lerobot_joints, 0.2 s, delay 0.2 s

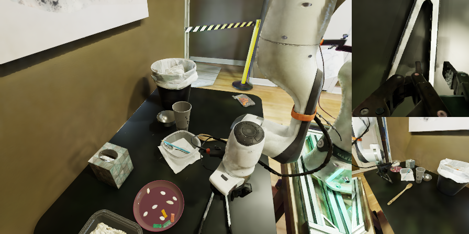R joints 25 27 -1 -150 -52 176 -30, 315 198 27, 2 -6 -100, -96 -26 -1, 36. Camera 344 561 650, 33 -73 -60, -92 -39 -4
{"j1.pos": 25.3, "j2.pos": 27.5, "j3.pos": -1.3, "j4.pos": -150.4, "j5.pos": -52.0, "j6.pos": 176.0, "j7.pos": -30.0, "grip.pos": 40}

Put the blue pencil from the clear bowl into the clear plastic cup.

{"j1.pos": 24.4, "j2.pos": 26.5, "j3.pos": -0.4, "j4.pos": -151.1, "j5.pos": -51.5, "j6.pos": 175.5, "j7.pos": -30.8, "grip.pos": 40}
